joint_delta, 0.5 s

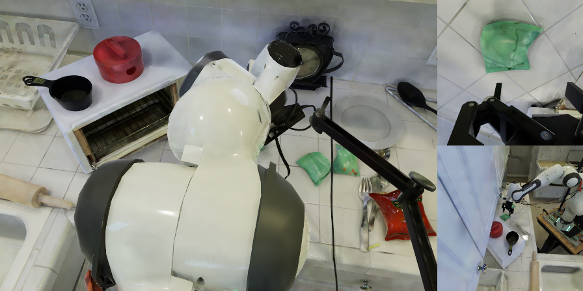R joints -27 20 -9 -111 29 139 -73, 569 -351 88, 32 9 -94, -31 95 -1, 88. Camera 18 -66 840, 55 -23 -80, -38 -92 0

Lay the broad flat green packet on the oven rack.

R453529520496601548440500
